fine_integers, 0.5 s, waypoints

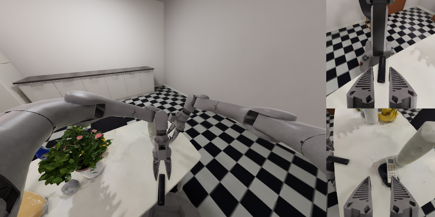R 535 -28 104, -9 43 -90, 98 21 0, 76. L 269 29 89, -51 -2 -86, -5 100 1, 59. Base. Camera 49 24 678, 84 0 -54, 0 -100 0
53532,-2846,10364,-17392,-21476,-3961,7623,26919,2940,8918,623,-26001,65,5906,0,0,0

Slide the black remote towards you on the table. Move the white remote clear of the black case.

53543,-2849,10365,-17397,-21481,-3965,7752,27033,3940,4987,428,-24963,-245,6006,-21,-20,1
